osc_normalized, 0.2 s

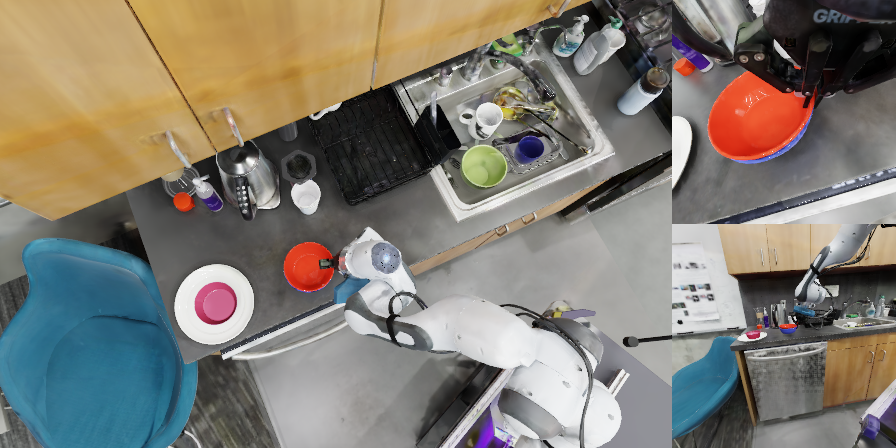R 656 42 62, 35 15 -93, -59 -73 -34, 7. Camera 482 214 1425, 17 -19 -97, -75 -66 0

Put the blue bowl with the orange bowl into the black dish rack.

[-0.026, -0.009, 0.157, 0.000, 0.000, 0.000, 0.99]
